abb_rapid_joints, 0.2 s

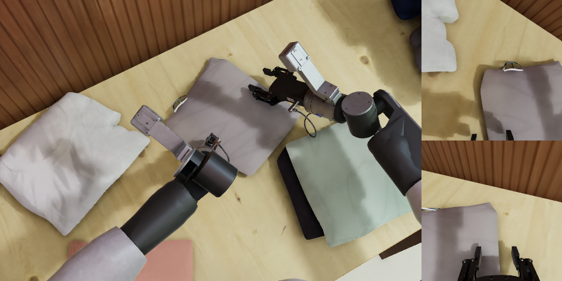R joints -3 40 -5 -85 30 20 21, 521 -314 41, 79 33 -52, 37 -93 -4, 46. L joints -54 3 84 -78 -128 -13 68, 440 -120 36, 41 -20 -89, 34 -87 35, 45. Camera 109 41 1092, 31 -17 -94, -48 -88 0
T_ROB_R: MoveAbsJ [-2.9,40.1,-5.1,-85.4,30.3,19.8,21.4], vmax, fine, tool0;
T_ROB_R: g_MoveTo 45.7;
T_ROB_L: MoveAbsJ [-54.3,3.2,83.7,-78.3,-127.5,-12.7,67.9], vmax, fine, tool0;
T_ROB_L: g_MoveTo 44.9;

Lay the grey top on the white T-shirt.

T_ROB_R: MoveAbsJ [-1.9,39.7,-6.2,-83.8,29.4,18.8,21.7], vmax, fine, tool0;
T_ROB_L: MoveAbsJ [-53.9,2.6,83.9,-76.8,-127.5,-12.7,67.5], vmax, fine, tool0;
T_ROB_L: g_MoveTo 46.2;
